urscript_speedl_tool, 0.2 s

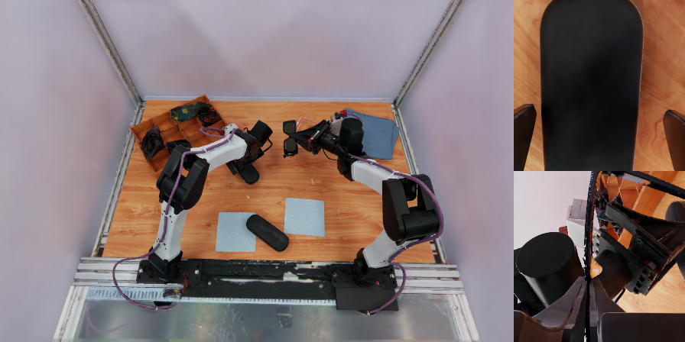R 115 754 569, -72 20 66, 22 97 -6, 3. L -65 916 567, -28 83 48, 79 -9 61, 84. Camera 957, -1 87 50, 100 1 0

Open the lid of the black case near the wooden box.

speedl(in_tool([0.008, -0.018, -0.032, 0.18, 0.06, 0.25]), a=5) # right
rq_move(255) # right
speedl(in_tool([0.002, 0.000, 0.001, 0.00, 0.00, 0.02]), a=5) # left
rq_move(15) # left
